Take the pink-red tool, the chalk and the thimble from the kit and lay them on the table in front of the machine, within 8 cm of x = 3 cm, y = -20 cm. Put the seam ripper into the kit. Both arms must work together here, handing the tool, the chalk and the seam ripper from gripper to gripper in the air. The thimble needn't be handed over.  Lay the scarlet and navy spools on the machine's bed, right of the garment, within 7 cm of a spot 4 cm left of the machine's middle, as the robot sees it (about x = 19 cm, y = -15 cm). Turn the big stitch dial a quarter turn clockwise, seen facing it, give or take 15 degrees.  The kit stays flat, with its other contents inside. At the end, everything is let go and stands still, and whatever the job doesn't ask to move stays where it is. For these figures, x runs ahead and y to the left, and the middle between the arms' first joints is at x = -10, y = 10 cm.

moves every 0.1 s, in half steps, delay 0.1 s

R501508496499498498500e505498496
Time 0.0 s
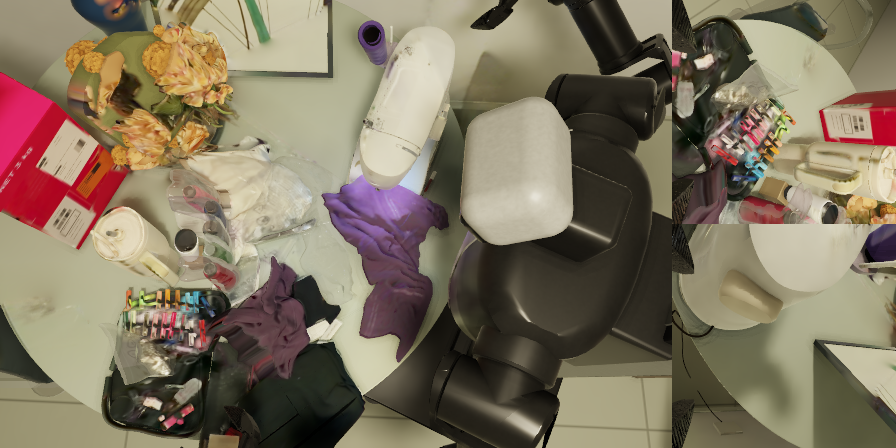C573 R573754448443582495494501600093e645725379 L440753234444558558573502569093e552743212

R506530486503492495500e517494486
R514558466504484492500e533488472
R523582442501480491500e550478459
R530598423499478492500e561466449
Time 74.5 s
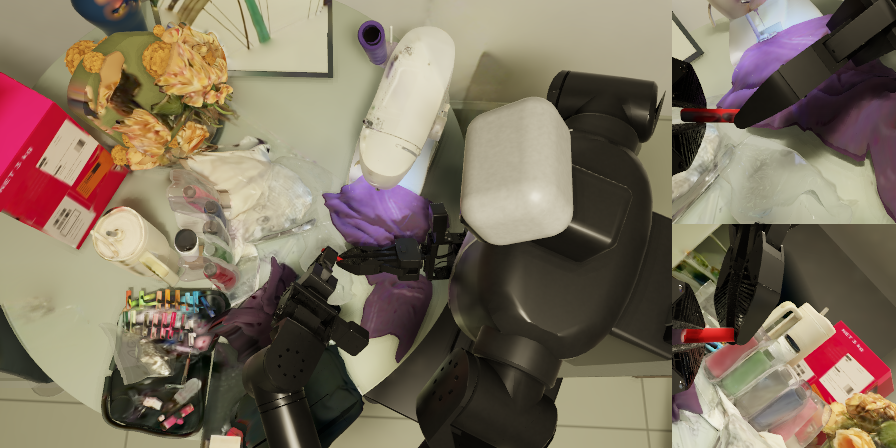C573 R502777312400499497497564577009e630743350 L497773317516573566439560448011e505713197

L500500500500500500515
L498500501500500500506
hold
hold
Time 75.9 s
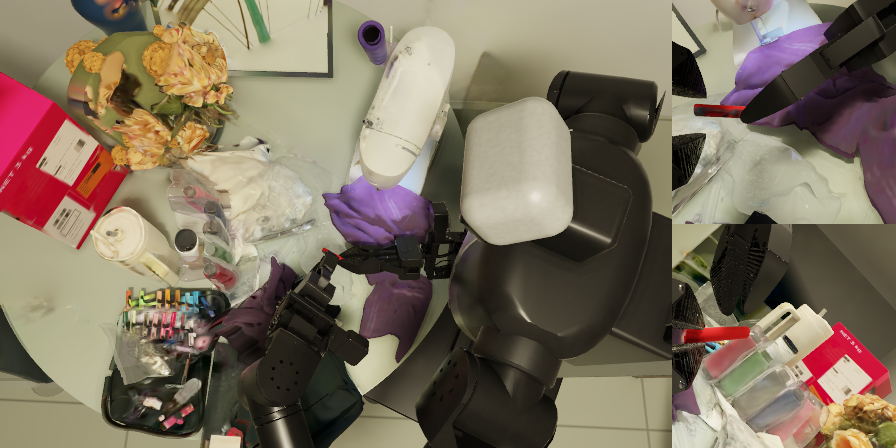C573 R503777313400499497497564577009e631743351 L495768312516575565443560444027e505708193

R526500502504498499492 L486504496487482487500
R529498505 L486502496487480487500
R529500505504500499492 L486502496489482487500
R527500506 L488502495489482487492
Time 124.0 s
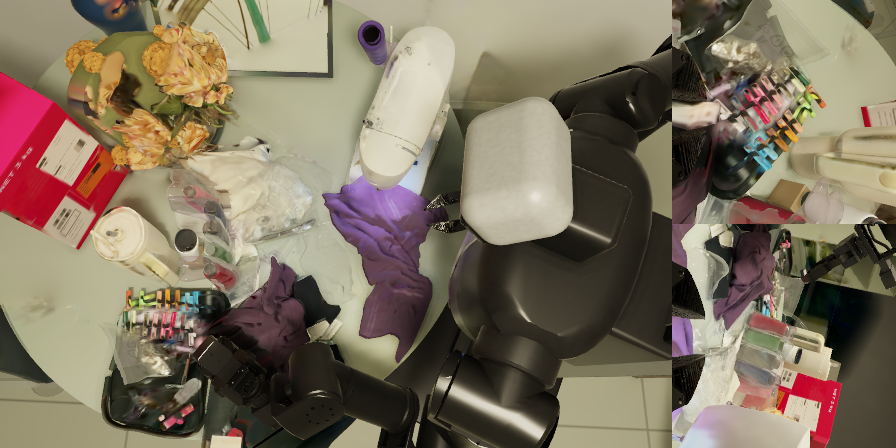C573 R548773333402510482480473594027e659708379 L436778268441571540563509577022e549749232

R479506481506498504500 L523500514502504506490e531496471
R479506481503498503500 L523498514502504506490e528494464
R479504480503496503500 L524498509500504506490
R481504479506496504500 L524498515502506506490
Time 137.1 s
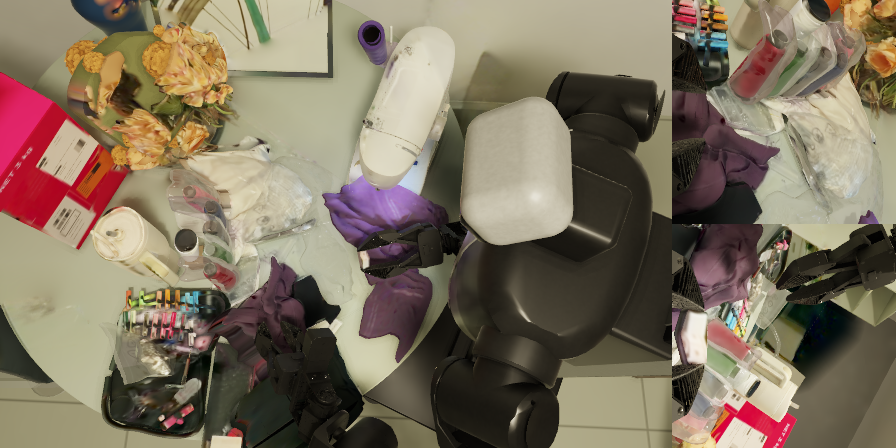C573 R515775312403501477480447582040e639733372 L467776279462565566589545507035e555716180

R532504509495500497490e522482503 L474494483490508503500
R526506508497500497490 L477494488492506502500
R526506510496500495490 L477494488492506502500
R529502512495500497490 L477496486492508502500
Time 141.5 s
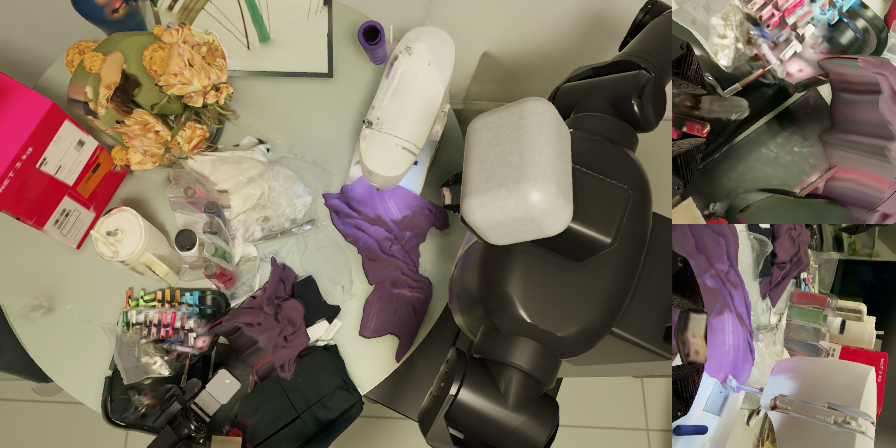C573 R561782350404525492488485598040e650701396 L427786241486597521569525433035e509702187

R519514519495504491490 L476504491494506502500
R514510512496502493490 L484502495
R514516510497502490490 L486504494496504501500
R513520513498504486490 L482506491494506502500
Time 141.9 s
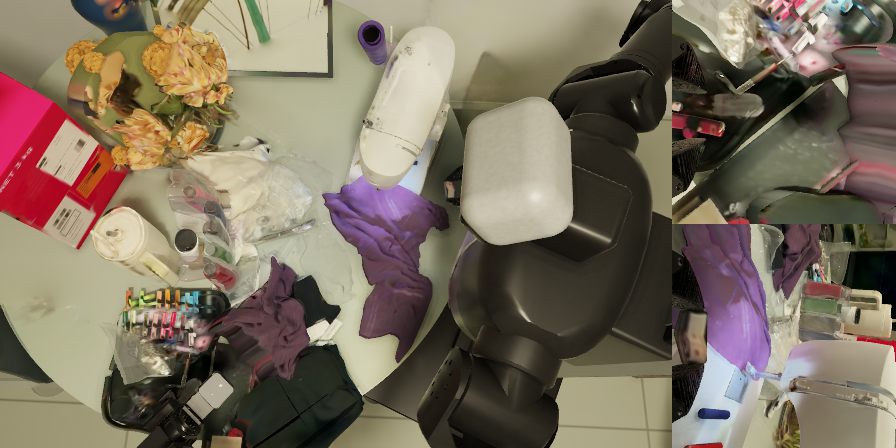C573 R563785354405530494490488599040e650699398 L424787238486598517567522429035e507704190

R515524514497504484490 L480508492494506502500
R515522514496504487490e502486506 L480508490494506502500
R515524514496504487490e501488504 L480508490496506499500
R513518513496504489490 L484506495496504501500
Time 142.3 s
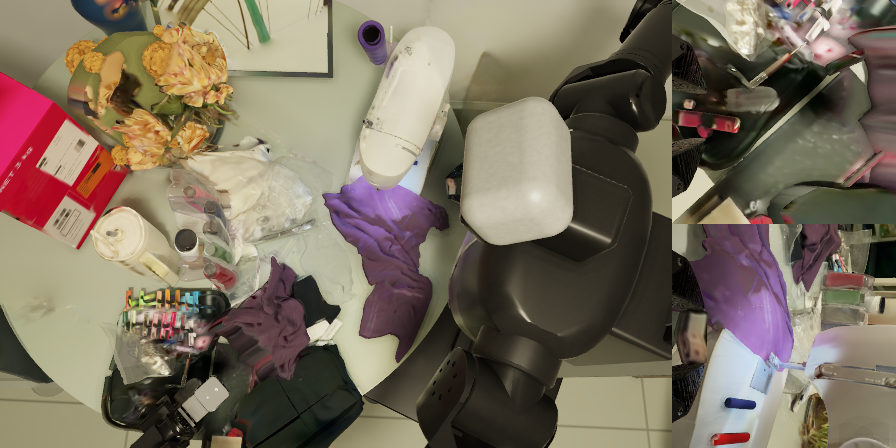C573 R565789358408539497493492599040e649697399 L421790235487598513564518426035e504706193

R509518510498502488490 L482506495496504501500
R507524510498502486490 L483508493496506501500
R507524508496504487490 L481506493496504501500
R506520506496504489490 L484504495496504501500
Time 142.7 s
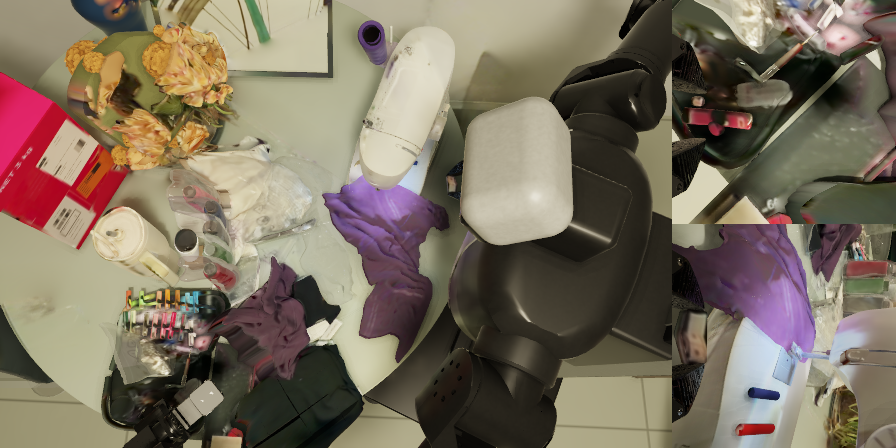C573 R566794360412547499496495600040e648696401 L418792233487599510562516423035e502707196

R506518504498502488490 L486504496
R506518504499502490490 L486504496498504501500
R506514504498502492490 L487504498
R506514504498502492490 L487502500498504501500
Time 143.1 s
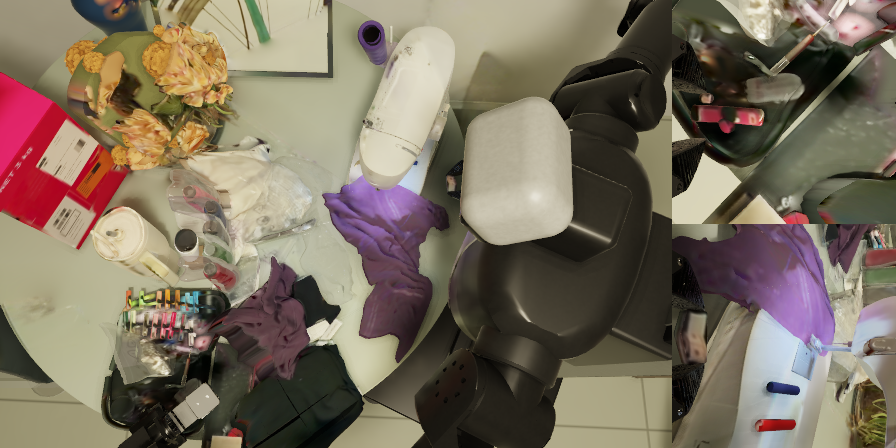C573 R567797362415553500498497600040e647695402 L415794231487599508561514422035e499708199

R503512503498500492490 L489502497
R503512503498500492490 L489500499499502503500
R503510503500500494490 L492502501
R503510503500500494490 L492502501498504501500
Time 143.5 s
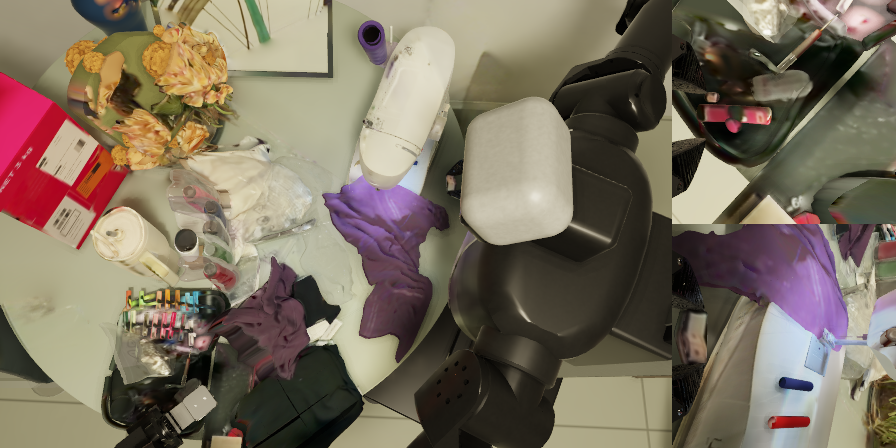C573 R567799363418557500499498600040e646694403 L414795230487599506560513421035e498708201

R503508503 L492500501
R503508501499500496490 L490498503
R503508503498502494490 L492500502
R503508503 L494500502499502503500
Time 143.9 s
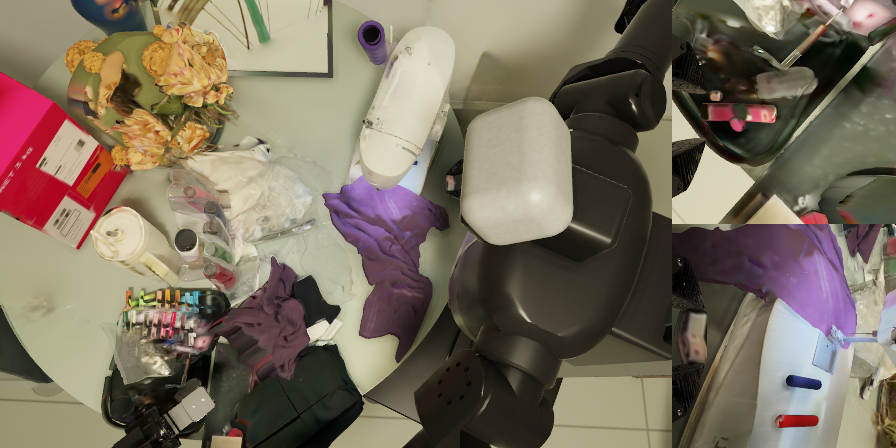C573 R568801364420559501500499600040e646694403 L413796229487599505559512420035e497708203

R503506501499500496490 L494500502
R503508503 L494500502
R503508501501500496490 L494500500500504500500
R503508503 L492498502
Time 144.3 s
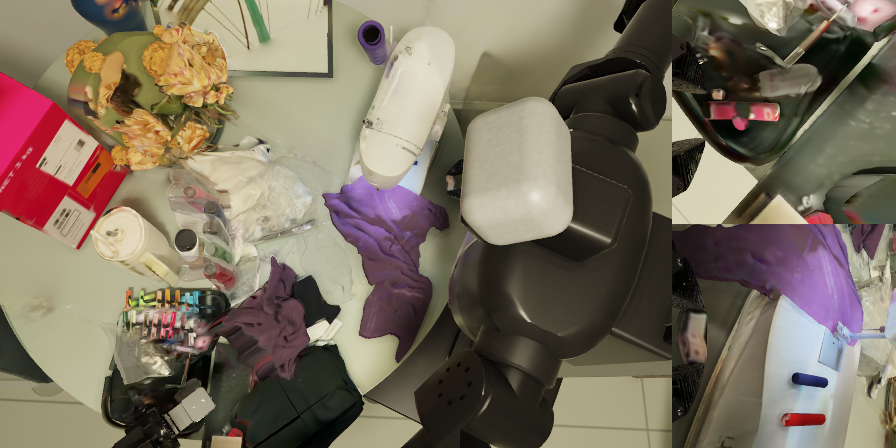C573 R568802364421561501500499600040e645694404 L412796228487599504558511419035e496708203

R501506504499500496490 L492498502
R502508506499500496490 L492500502498502501500
R501506504501500496490 L492500502
R501506502 L495498504
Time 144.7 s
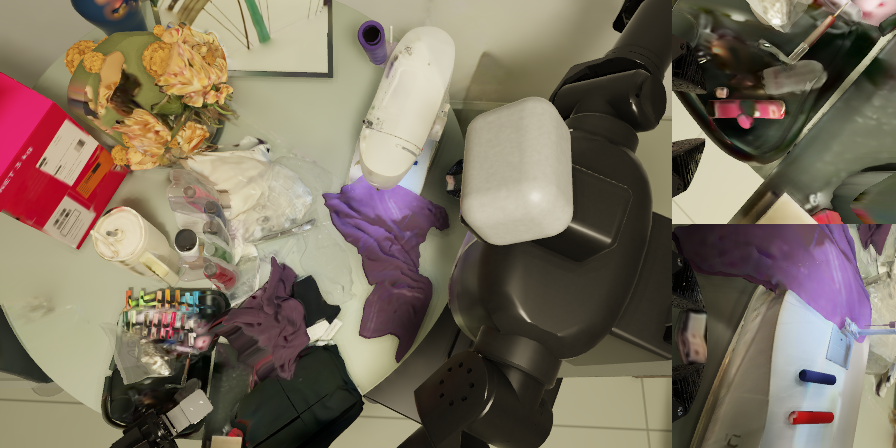C573 R568803365423563501501500600040e645693404 L411797228487599503557510419035e495708205

L497498503
L496496506
L496496506
L497496505
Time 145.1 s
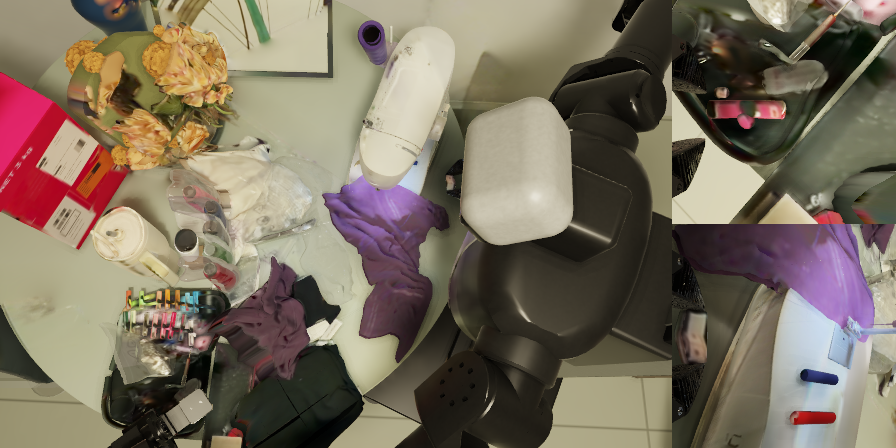C573 R568804365423564501501500600040e645693404 L411797227487599503557510419035e495708205

L497498505
L497498503
hold
hold
hold
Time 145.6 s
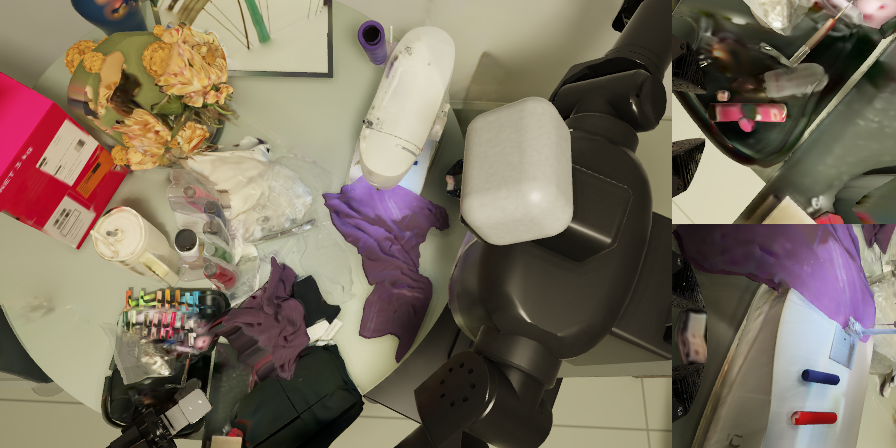C573 R568804365423564501501500600040e645694404 L411797228487599503557510418035e494708206

hold
R500508500 L499508503500500500490
R498514501 L499516503500500500490
R499514503499502498490 L499520503500502500493
R499512503 L499518503
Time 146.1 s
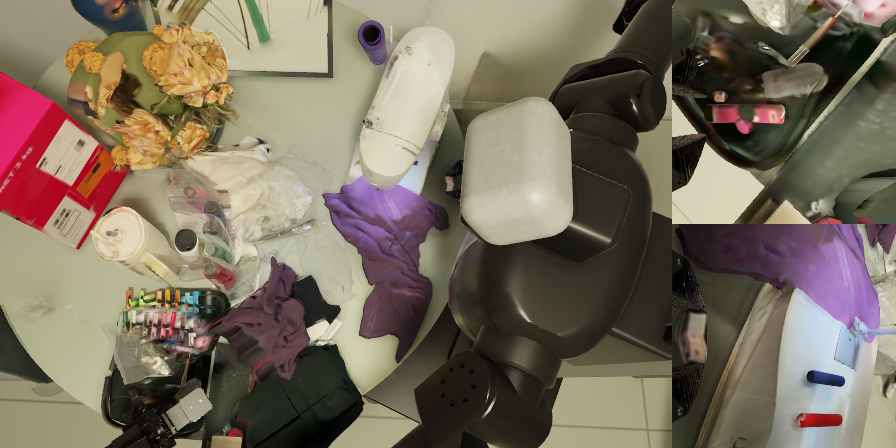C573 R568806365423564501501500600040e646695403 L410799228487599503556510418027e494708207

R497512499 L497514503
R498512501 L497514503
R498510501 L498512501
R498508501 L498512501
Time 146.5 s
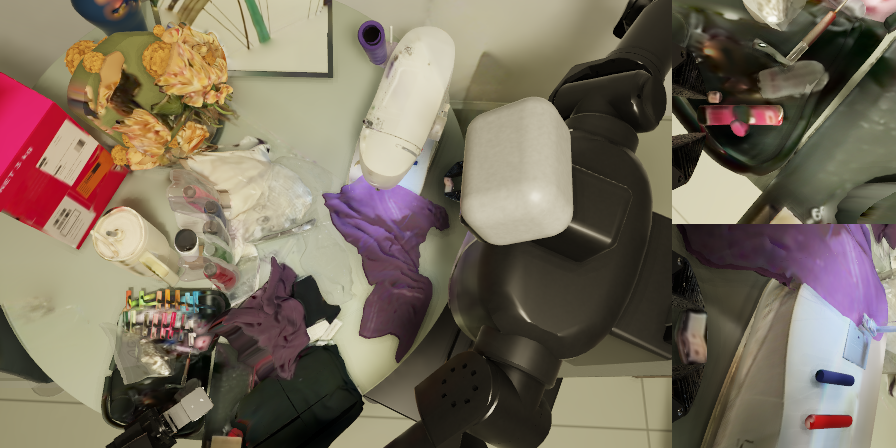C573 R568808365424564501502500600040e647697402 L410802229487599503556510418026e493709210

R499508498 L498510501
R500508500 L499508503
R500506500 L499508503
R499506498 L499508503
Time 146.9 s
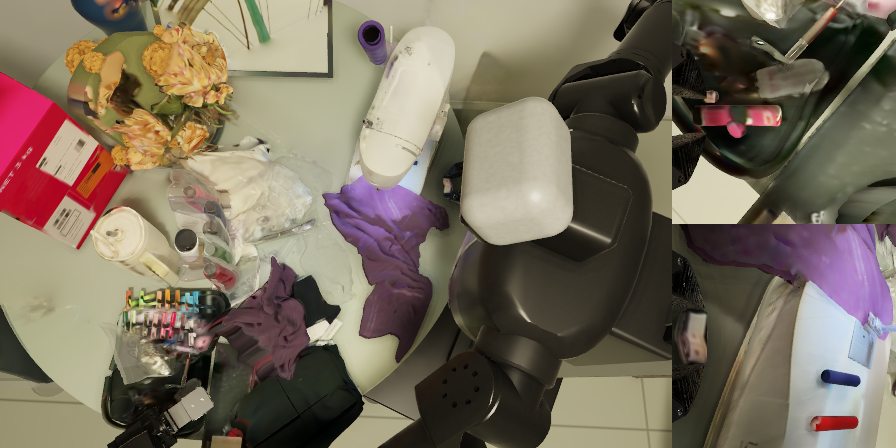C573 R567810365424564501502500600040e647698401 L410804229487599503556510418026e492709211

R499506498 L500508500
R499504498 L500506500
R501504497 L500506500
R501506497 L499506503
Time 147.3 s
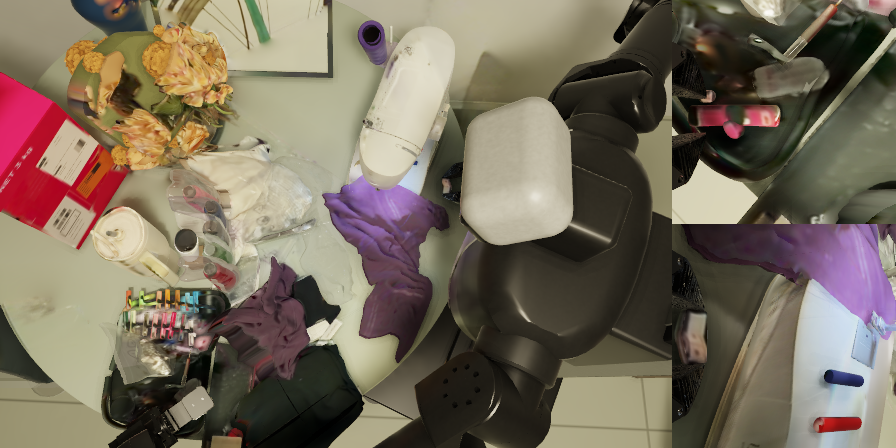C573 R567811365423564502502500600040e648699400 L409805229487599503556510418026e491709213

R501506497 L498506501
R501506497 L498506501
R501506497 L498508501
R501506497 L499508503
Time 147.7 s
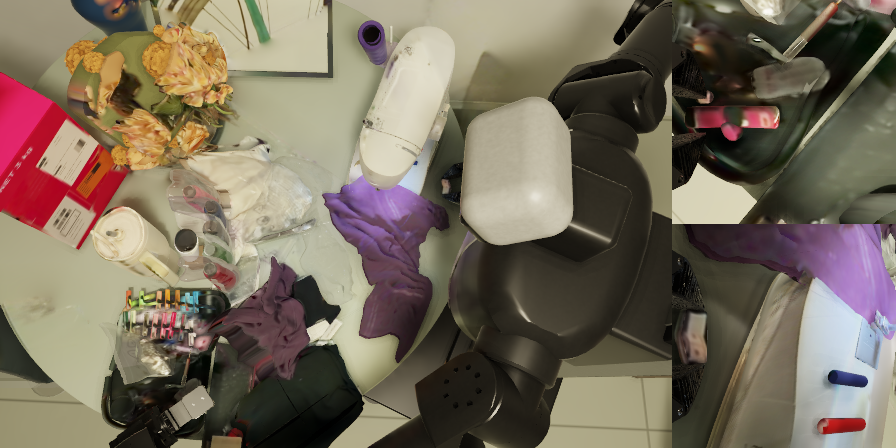C573 R567812365423564502502500600040e648700399 L409807229487599503556510418026e491709214

R501506497 L501506502
R501504497
R501502497497498499514 L499502498500500500481
R501500497497498499512 L499502498500500500481
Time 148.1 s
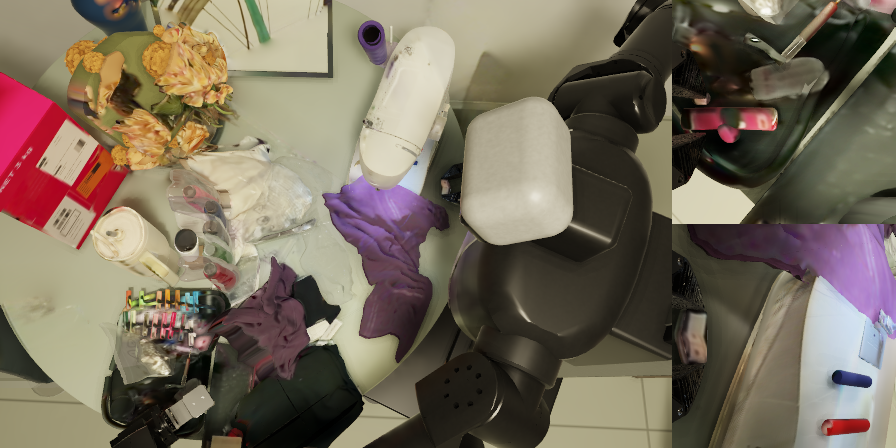C573 R567813365424565501502501600041e648700399 L409808229487599503556510418021e490709215

R502500499500500500509 L500500500500500500486
L500500500500500500489
L500500500500500500489
L501502497500500500489
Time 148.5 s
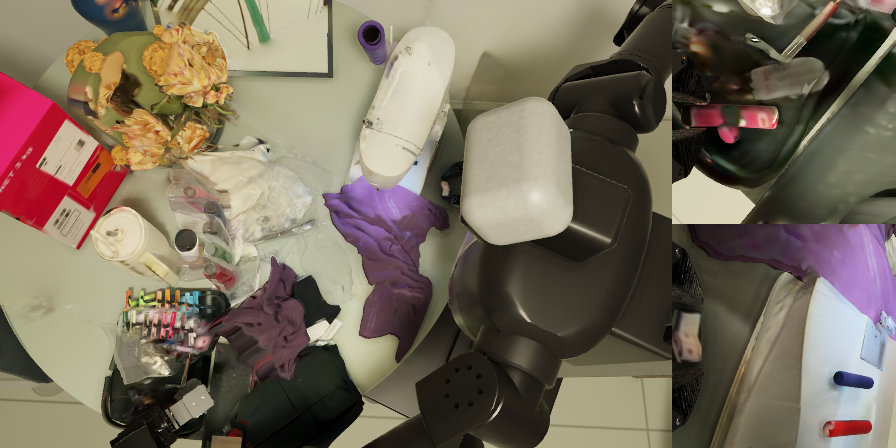C573 R567813365424565501501501600050e648700399 L409807230487599504556511418019e490709215

L501502497
L501502497
L499500498
hold
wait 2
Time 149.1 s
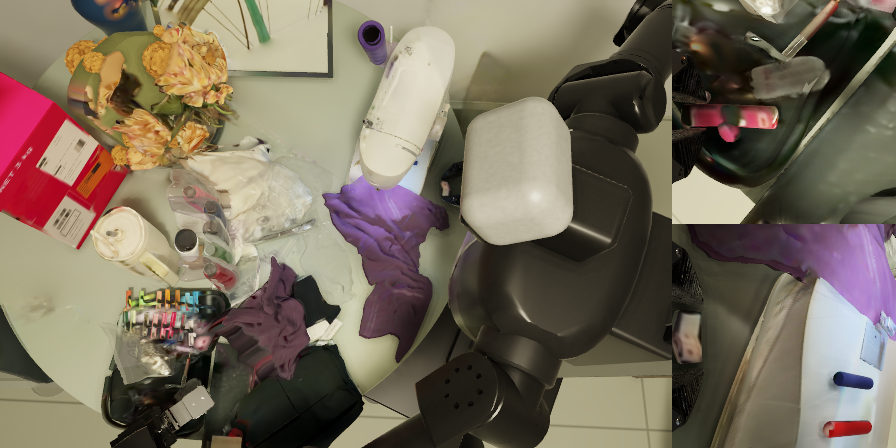C573 R567813365424565501501501600050e647698400 L409808229487599504556511418019e491709213

hold
R508464499 L500468506
R515430500499500503500 L501436510502498499490
R507406481493498517500 L521420527508484493490
R500398468488498529500 L550424538515474487490
R499406465485498532500 L564432549518472486490
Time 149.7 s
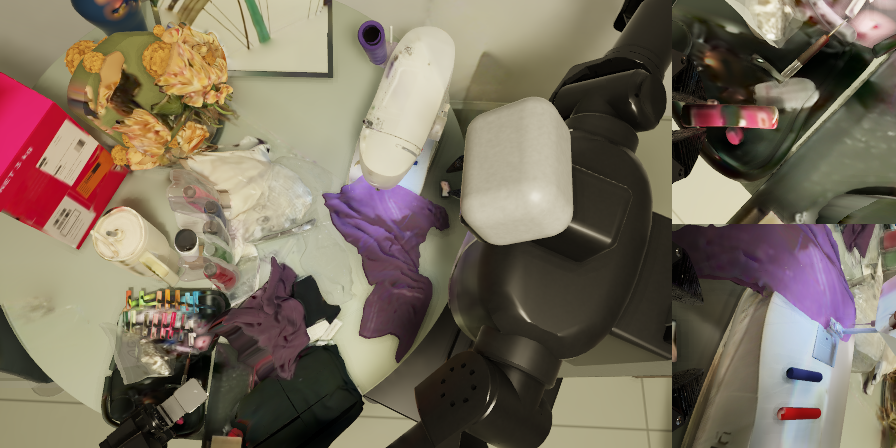C573 R567794362416554498501505600050e646693404 L414794234492599508566511425019e496709206

R498414467487498531500 L566438542516472484490
R496414470487500531500 L565440544516472484490
R494412468487500531500 L565440544516472484490
R495436478491500524500e524504477 L549452535513480487490
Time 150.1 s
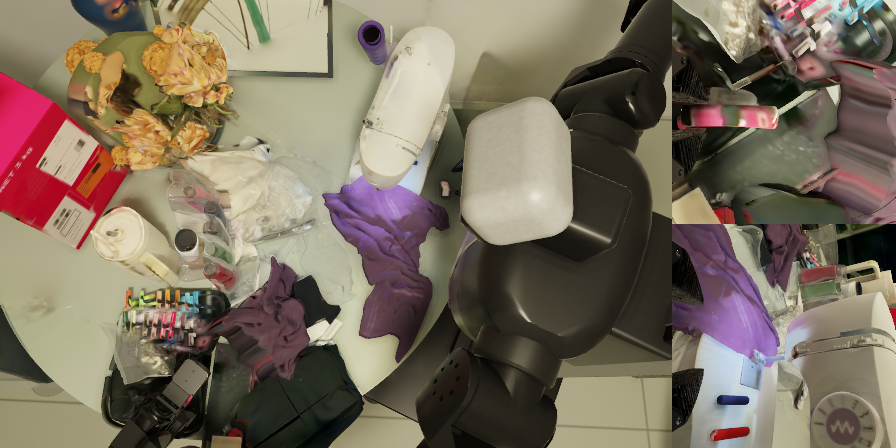C573 R566774355405531493497515599050e648693402 L427781243502598519582509443019e504710196

R496458487495500516500e522504478 L533468523508486493490
R494482489496502508500 L525486517505490496490
R489498485495502504500 L527496519505494496490
R486504483495502504500 L527502519504494494490
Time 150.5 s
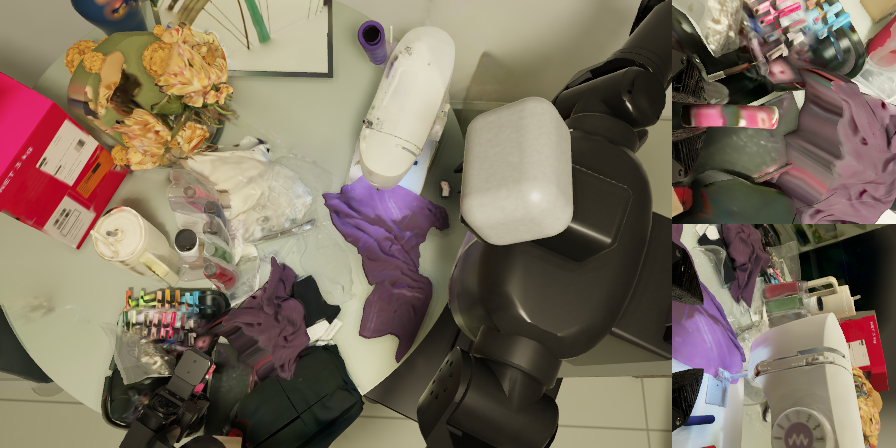C573 R564769352403524492496519598050e652694398 L433777247504597524587508451019e507709192

R488504483495502504500 L525502517504492494490
R489506485495502504500 L526500521505492496490e508492487
R488506483495502504500 L526502521505494496490e508490487
R486504483494502502500 L526502517503494495490
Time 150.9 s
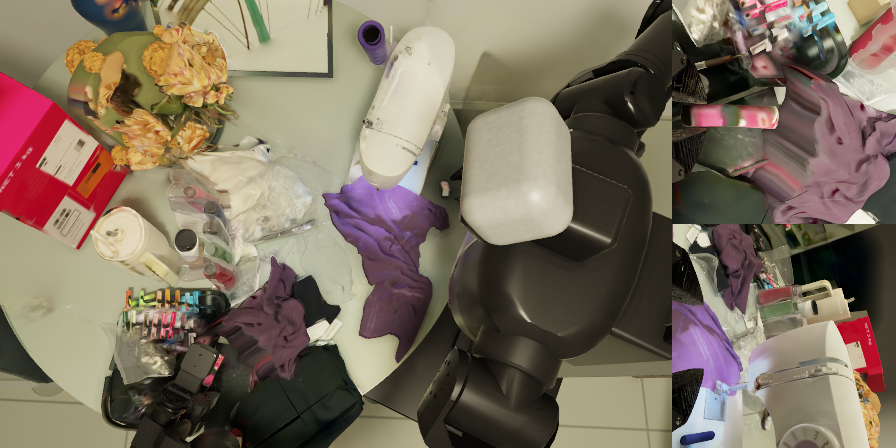C573 R562770348402520492497522597050e654698394 L438778251505596527590507456019e509709191

R486504483494502502500 L527504519504492494490
R490502489 L519500515503496497490
R492504488497500503500 L519502515503496497490
R489504485497500503500 L523500518505494496490
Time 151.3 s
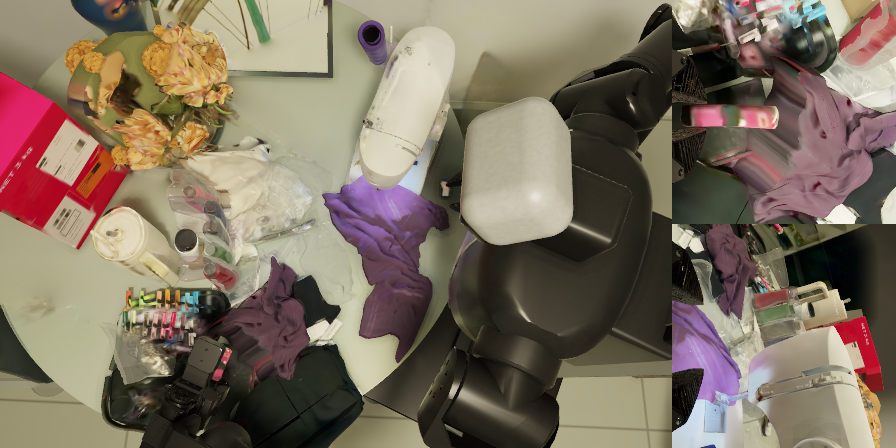C573 R561770345402519492497525597050e655701391 L441778253507596528591505460019e511709189

R487504485495502504500 L526502521505492496490
R486504483494502502500 L526502521505492496490
R488504483494502502500 L528502522505494496490
R488504483495502504500 L526502521505494496490
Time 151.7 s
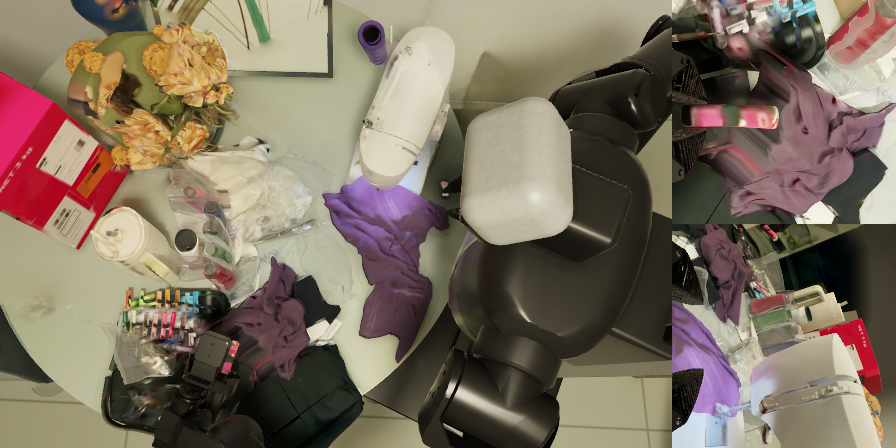C573 R558771342402517492497528596050e656704387 L446779257508595532594504465018e513711189

R488504483495502504500 L526502521504492494490
R486504483495500504500 L526500521504492494490
R490502489 L519500515505496496490
R489502491496502501500 L519500515506496498490
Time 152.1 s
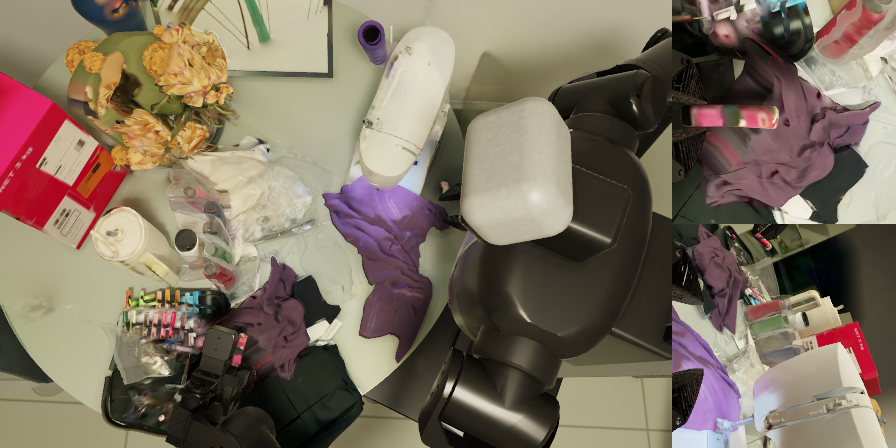C573 R556772338401514492497532595050e657708383 L451780261509593535595502470018e515713189

R487504485494502502500 L523502518505494496490
R486504482495502504500 L528502521504492494490
R486504483495502504500e505518471 L526500521505492496490
R486502483495500504500 L526500521505494496490
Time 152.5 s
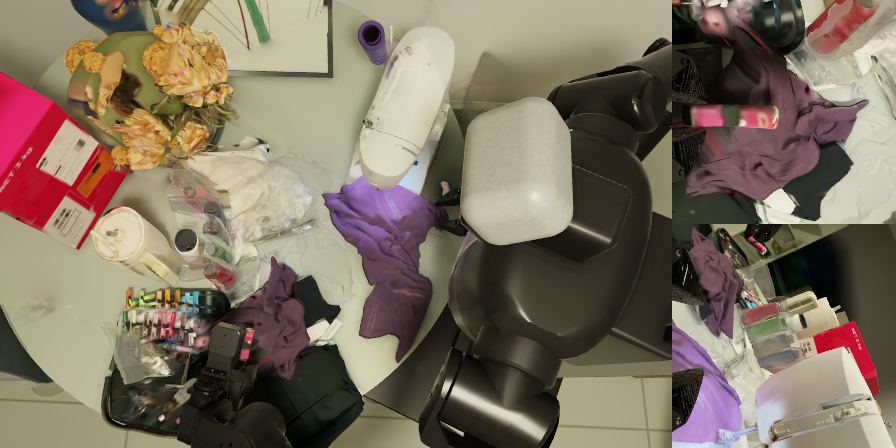C573 R554772335401512492497535594050e657711380 L455780263509592538597500475018e517714188

R487504487494502502500 L526502521505494496490
R485506486494502502500 L526502521505492496490
R486504483495502504500 L528500521506492494490
R490504489 L519500515505496496490
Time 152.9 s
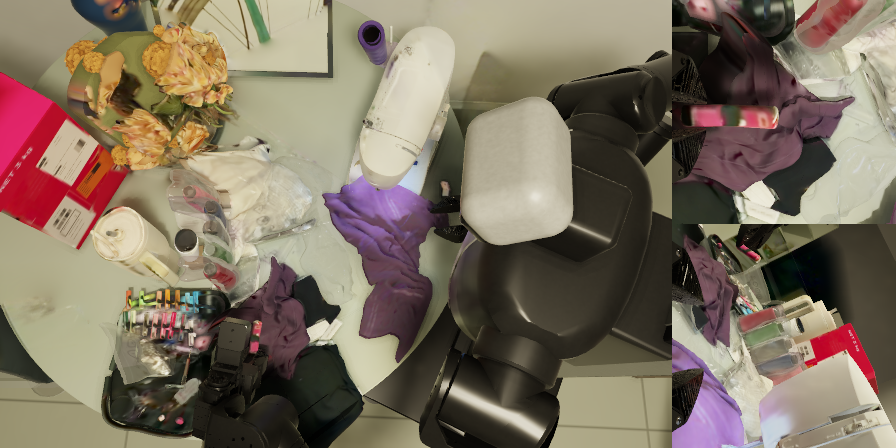C573 R551773332401510493497539592050e657715375 L460781267510590541598498481018e520717189

R488502489496500501500 L518500515503494497490
R486502488494500502500 L523500518503492497490
R481502487 L528502521505494496490
R482502485495502504500 L527502519504494494490
